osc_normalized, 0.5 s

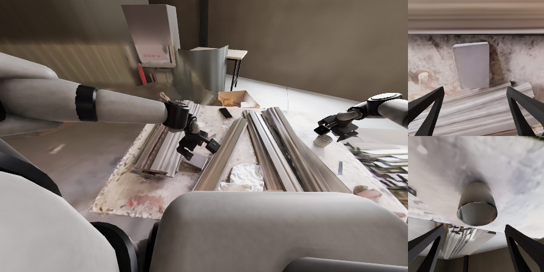R 496 -608 85, 10 -32 -94, 96 27 1, 85. L 370 106 99, 1 0 -100, -87 49 -1, 89. Base. Camera 64 61 510, 70 0 -72, 1 -100 0

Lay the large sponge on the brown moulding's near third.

[0.000, 0.000, 0.000, 0.000, 0.000, 0.000, -0.91, 0.021, -0.039, -0.171, -0.011, 0.011, 0.084, -1.00, 0.000, 0.000, 0.000]
